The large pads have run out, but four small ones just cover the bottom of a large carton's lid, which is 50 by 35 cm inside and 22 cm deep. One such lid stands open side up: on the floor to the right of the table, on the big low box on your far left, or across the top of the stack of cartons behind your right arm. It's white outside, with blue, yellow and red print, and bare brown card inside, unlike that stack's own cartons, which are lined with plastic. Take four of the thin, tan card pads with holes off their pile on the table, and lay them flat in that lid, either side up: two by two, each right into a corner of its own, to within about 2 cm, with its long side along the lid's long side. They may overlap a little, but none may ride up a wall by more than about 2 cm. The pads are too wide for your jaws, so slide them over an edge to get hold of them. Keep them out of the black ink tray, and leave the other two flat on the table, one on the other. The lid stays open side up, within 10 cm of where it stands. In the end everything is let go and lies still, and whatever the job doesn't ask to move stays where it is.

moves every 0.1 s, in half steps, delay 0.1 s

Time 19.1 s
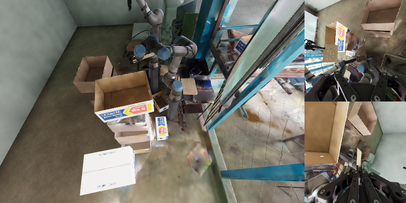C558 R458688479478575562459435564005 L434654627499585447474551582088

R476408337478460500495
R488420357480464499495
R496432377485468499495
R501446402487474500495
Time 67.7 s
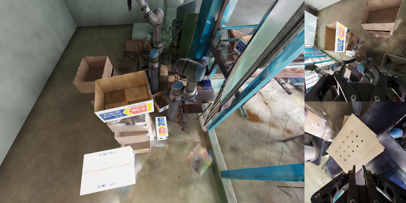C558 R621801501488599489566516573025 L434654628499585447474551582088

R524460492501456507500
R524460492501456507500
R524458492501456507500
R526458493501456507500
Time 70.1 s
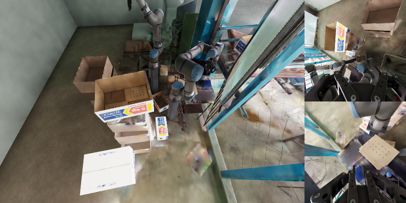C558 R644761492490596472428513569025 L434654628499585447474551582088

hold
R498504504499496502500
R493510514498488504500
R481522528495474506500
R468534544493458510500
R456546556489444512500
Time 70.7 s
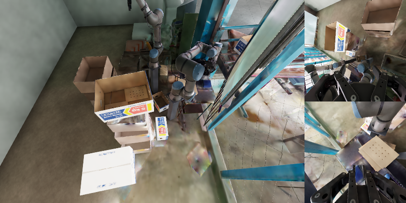C558 R642763496491595470421512560025 L434654628499585447474551582088

R444554566488430514500
R430562570485420517500
R421568572483410520500
R409572568479404523500
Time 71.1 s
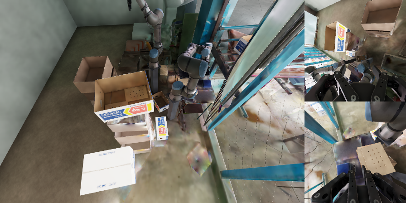C558 R632773508498591459402507519025 L434654628499585447474551582088

R401574562474396525500
R394574554469390525500
R392574544467386526500
R391572532465384525500
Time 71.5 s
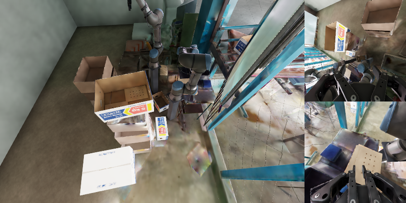C558 R613787519516584449412489454025 L434654628499585447474551582088

R395570520460384522500
R400566512456382520500
R407560502451384517500
R417554496450388515500
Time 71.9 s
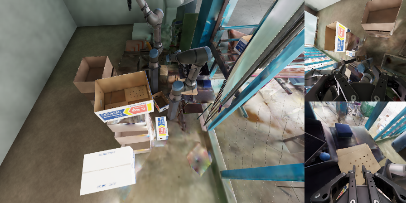C558 R594799522543575450467461414025 L434654628499585447474551582088

R426548491448392509500
R438544489449396508500
R447536489449402503500
R458530490451408500500
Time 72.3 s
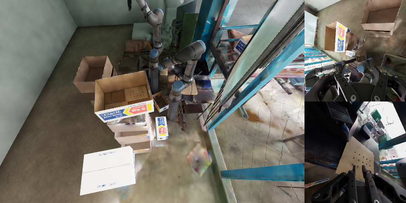C558 R581808521569564466528434430025 L434654628499585447474551582088

R466524492454416494500
R472520493457424492500
R477514497463436490500
R482510500467446490500
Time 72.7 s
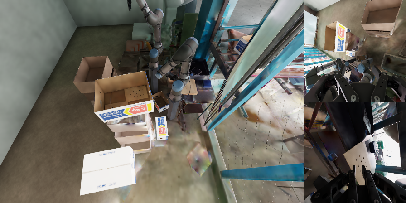C558 R575812519583555489551418474025 L434654628499585447474551582088

R488508501473456491500
R491506500480468494500
R496502500488480496500
R497500501495492497500
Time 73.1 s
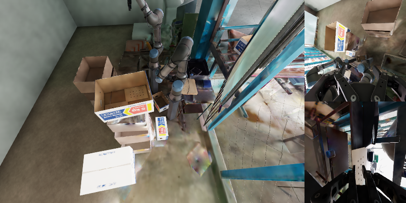C558 R572814519586550503550414500025 L434654628499585447474551582088

hold
hold
hold
hold
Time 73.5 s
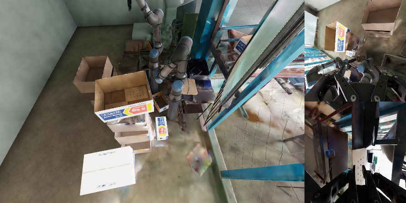C558 R572814519587550505550413503025 L434654628499585447474551582088

R502508501
R504516500
R504522500
R507522499
R506522501
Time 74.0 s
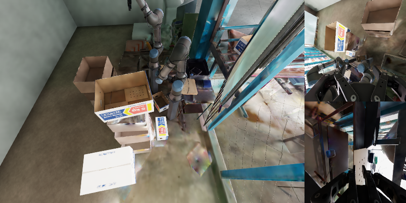C558 R573816519587550505550413503025 L434654628499585447474551582088

R507522499500498500500
R513518500
R522516500
R529516501
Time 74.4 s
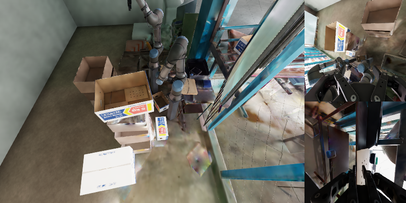C558 R574820519587550505550413503025 L434654628499585447474551582088

R529516501
R529514501
R529514501
R518498500
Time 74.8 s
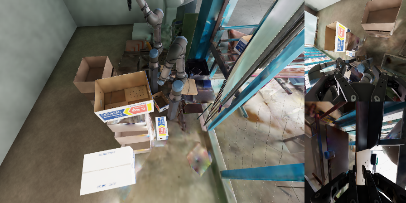C558 R579823520587550505550413503025 L434654628499585447474551582088

R509482500
R503466499501500494500
R502464501501500485500
R502464501502500479488
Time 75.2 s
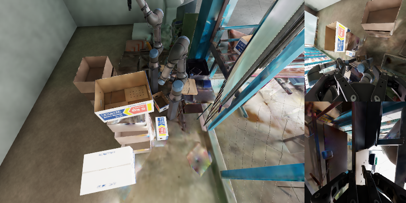C558 R582819520588548505548412503025 L434654628499585447474551582088

R500464500501500480488
R503468499502500483475
R502472501501500485486
R506478501500500487487
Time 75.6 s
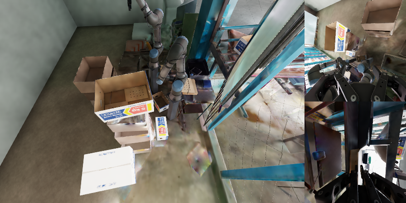C558 R582814520592538506538407503013 L434654628499585447474551582088

R506480501501500489493
R506484501502500492495
R504486502501500494495
R497480501500500482495
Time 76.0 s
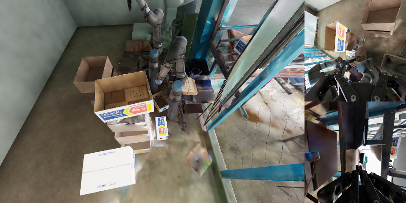C558 R583810520595530506530405502005 L434654628499585447474551582088

R491470500501500467495
R463450515515504479495
R442436531529506501495
R425424545536508521495
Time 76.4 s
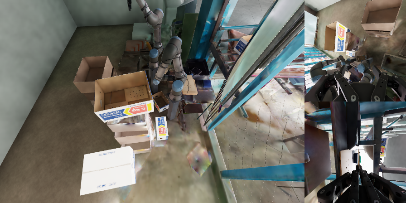C558 R579803521598517506518402497005 L434654628499585447474551582088

R426424548535510520495
R427424550535512520495
R429424551535514520495
R432424553532516521495
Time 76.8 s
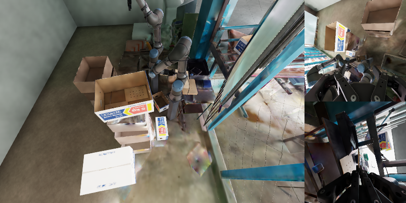C558 R566789530596529505529408473005 L434654628499585447474551582088

R431424555532518521495
R457452536520512513495
R481478515509506505495
hold
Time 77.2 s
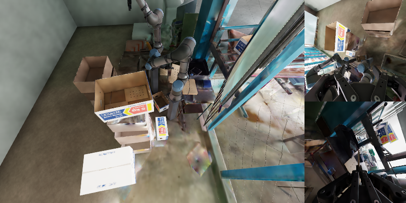C558 R555778539592538502535417456005 L434654628499585447474551582088

hold
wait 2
R490496502503500504495
R460484509514500512495
R412464518528502524495
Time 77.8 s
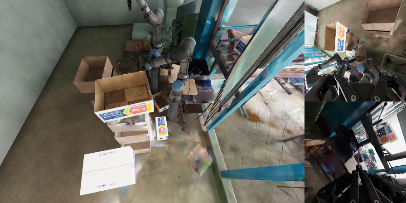C558 R554777539592539502536418455005 L434654628499585447474551582088

R366438521543504535495
R334410516550508548495
R313380501556512558495
R304352483555518569495
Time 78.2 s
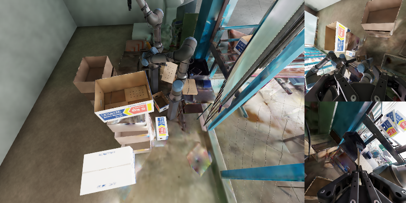C558 R530765542581558512550443435005 L434654628499585447474551582088

R306326461551522576495
R323304441542524580495
R348292424532524582495
R381288412522526579495
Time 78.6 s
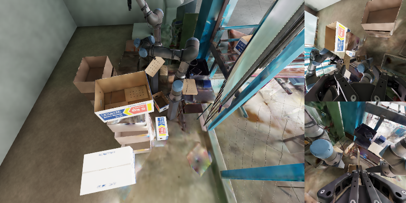C558 R496733535549584525555493417005 L434654628499585447474551582088

R414296409513524576495
R445314414506522568495
R471342425500518556495
R487380442496514543495
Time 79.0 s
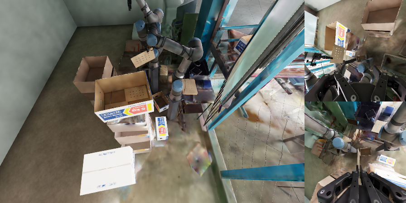C558 R480697519510596528538522410005 L434654628499585447474551582088

R496426464495508527495
R499468484498504513495
R500490496
hold
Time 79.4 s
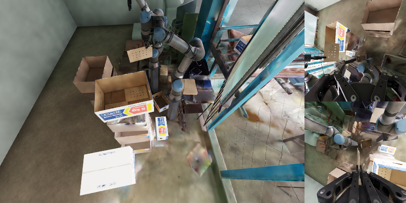C558 R479684513496597526530526408005 L434654628499585447474551582088

hold
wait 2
R481498488
R435492451497496501495
R372488394497494501495
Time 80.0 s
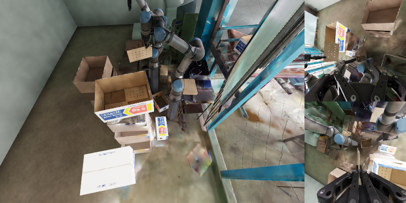C558 R477683511496596526530526408005 L434654628499585447474551582088

R328488331496490503495
R315494277496490503495
R333502243496490503495
R368510237496492503495
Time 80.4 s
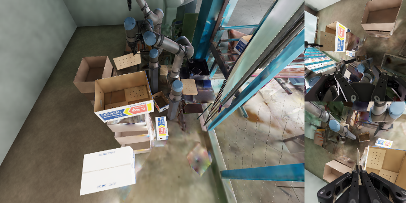C558 R448681480493597523535524409005 L434654628499585447474551582088

R409514269499492502495
R449512341
R479508426
R496504482
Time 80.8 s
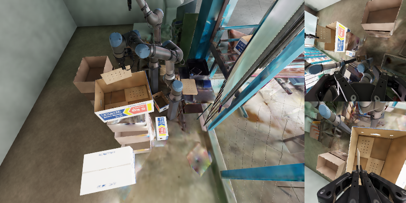C558 R432683443491597522538524411005 L434654628499585447474551582088

hold
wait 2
R490516497504502500495
R468558488513508500495
R438618477530516499495
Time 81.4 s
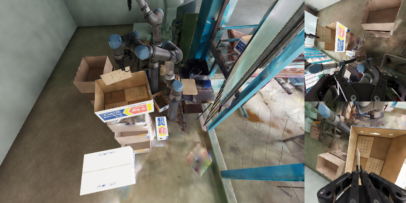C558 R431685441491597524537526411005 L434654628499585447474551582088

R420672468544522502495
R417704464554524508495
R427718463558520514495
R440712467555514519495
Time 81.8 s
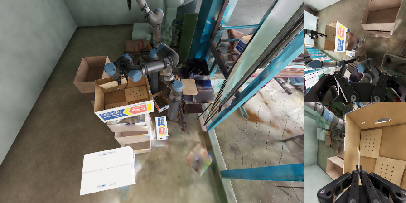C558 R417716436493586551525551417005 L434654628499585447474551582088

R459688475550506521495
R475648483539502520495
R487594486525498513495
R495542493511498505495
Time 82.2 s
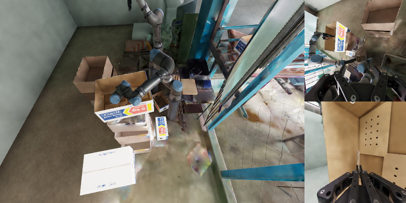C558 R411745432487568573514574434005 L434654628499585447474551582088

R499512497
hold
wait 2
R491510504
R483514511
